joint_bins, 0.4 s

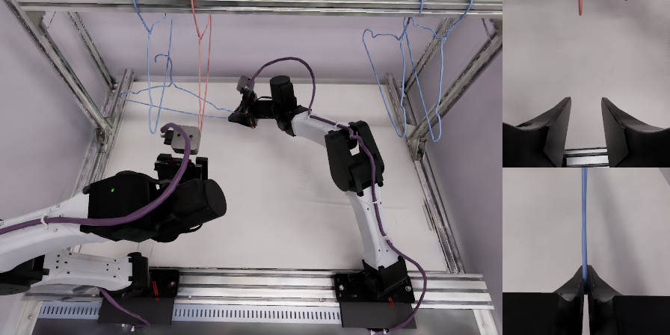R joints 27 139 104 14 -52 -18, 492 87 105, 15 96 -22, 99 -16 1, 4. L joints -78 64 78 -77 -57 -58, 168 141 304, 87 -5 -50, -7 -100 -2, 35. Camera -115 14 853, 49 1 -87, 2 -100 0

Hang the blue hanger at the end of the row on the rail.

126 131 143 121 126 127 0 128 128 128 128 128 128 105
